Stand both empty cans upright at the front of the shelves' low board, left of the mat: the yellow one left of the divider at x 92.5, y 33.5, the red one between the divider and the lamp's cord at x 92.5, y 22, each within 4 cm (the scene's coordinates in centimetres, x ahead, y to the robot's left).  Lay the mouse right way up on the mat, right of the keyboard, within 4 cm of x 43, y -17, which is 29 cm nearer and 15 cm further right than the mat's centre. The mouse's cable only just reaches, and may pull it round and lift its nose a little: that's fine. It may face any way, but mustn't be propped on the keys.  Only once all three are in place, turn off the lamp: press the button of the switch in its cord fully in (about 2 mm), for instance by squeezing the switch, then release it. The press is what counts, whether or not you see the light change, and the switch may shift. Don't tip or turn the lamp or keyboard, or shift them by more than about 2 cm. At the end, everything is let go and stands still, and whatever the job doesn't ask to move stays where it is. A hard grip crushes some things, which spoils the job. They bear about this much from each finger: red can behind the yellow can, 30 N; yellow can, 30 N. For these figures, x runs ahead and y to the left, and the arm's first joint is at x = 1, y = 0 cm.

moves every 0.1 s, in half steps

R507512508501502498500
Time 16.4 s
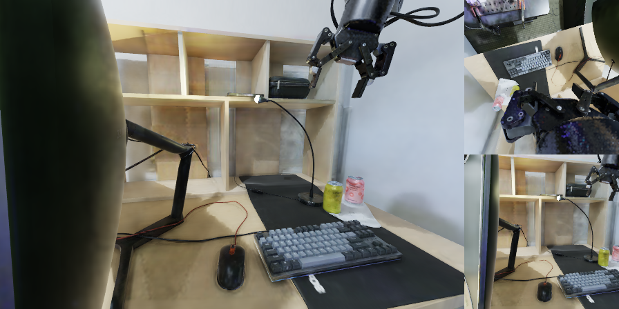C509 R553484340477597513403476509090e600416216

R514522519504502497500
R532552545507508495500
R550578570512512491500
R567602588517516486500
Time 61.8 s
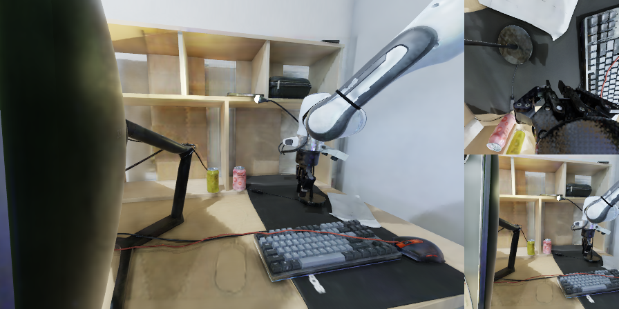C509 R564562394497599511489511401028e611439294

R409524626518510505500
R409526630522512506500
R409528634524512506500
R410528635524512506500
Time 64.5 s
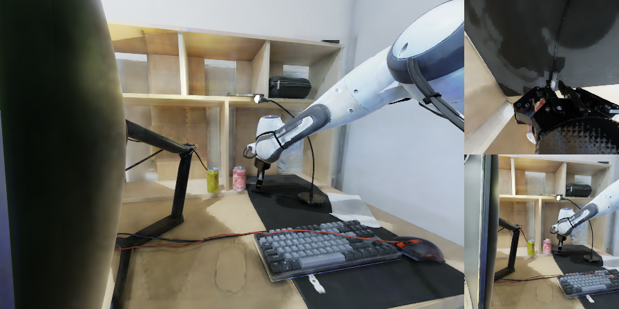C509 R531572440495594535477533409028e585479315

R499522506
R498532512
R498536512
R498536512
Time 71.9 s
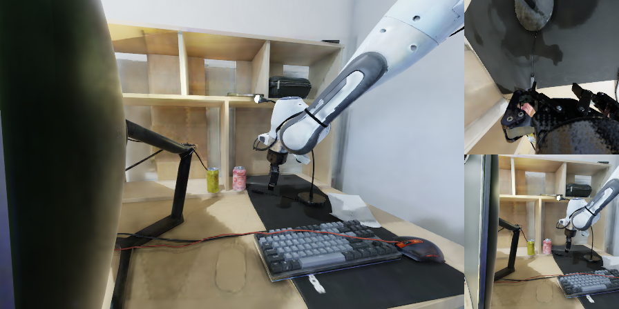C509 R539559413495593535476533409090e595446301

done
